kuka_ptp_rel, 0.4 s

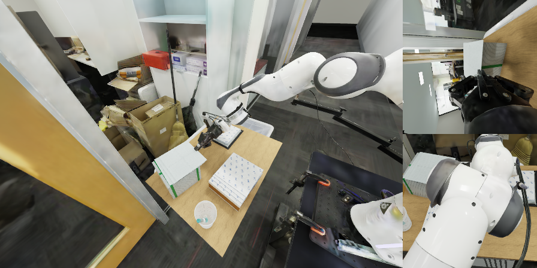R joints -32 69 24 -79 56 120 133, 713 43 164, 26 90 -35, -10 -34 -94, 6. Camera 389 406 753, 44 -56 -70, -81 -58 -5

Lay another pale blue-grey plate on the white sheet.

PTP_REL {A1 -2.08, A2 -7.44, A3 0.67, A4 -6.02, A5 1.05, A6 -0.51, A7 1.62}
GRIP(0.3)
